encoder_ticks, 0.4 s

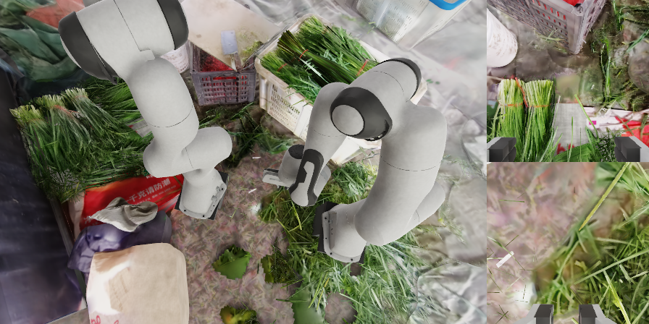R joints 46 35 12 -163 -13 190 111, 88 -31 156, -20 -2 -98, 7 -100 0, 19. L joints 33 7 12 -134 -4 144 134, 364 678 394, 4 2 -100, -64 -77 -4, 77. Camera -208 81 1160, 34 9 -94, 28 -96 1
2574,2445,2188,198,1900,4208,3309,19,2428,2133,2188,525,1997,3685,3573,77

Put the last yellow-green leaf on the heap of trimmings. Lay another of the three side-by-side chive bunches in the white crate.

2399,2512,2151,224,1911,4268,3345,19,2496,2346,2183,644,1894,3777,3807,78
